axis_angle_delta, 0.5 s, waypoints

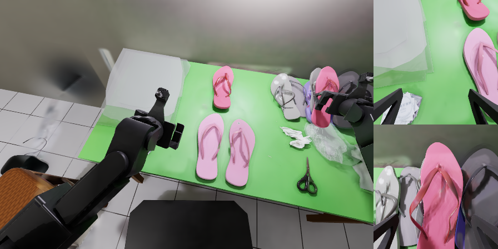R 599 -503 103, 82 -17 -54, -20 -98 0, 99. L 458 88 131, 56 -22 -80, -36 -93 0, 90. Base. Camera 216 28 569, 49 -1 -87, 1 -100 2

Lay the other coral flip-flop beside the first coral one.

right position: 2.5 -0.8 -2.1; rotation: 0.88 0.11 -0.47 1.0; gripper: 10.0
left gripper: 9.0
base: 0.0 0.0 0.0
